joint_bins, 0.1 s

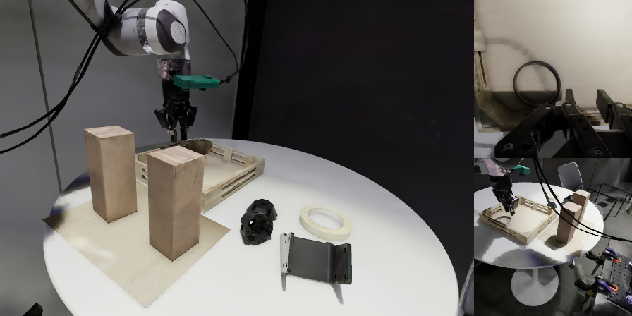R joints -2 32 16 -86 -16 116 -63, 690 106 94, 0 -12 -99, -99 13 -2, 29. Camera 181 -375 313, 82 45 -36, 51 -85 12

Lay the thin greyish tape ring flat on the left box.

127 130 129 130 129 129 126 89
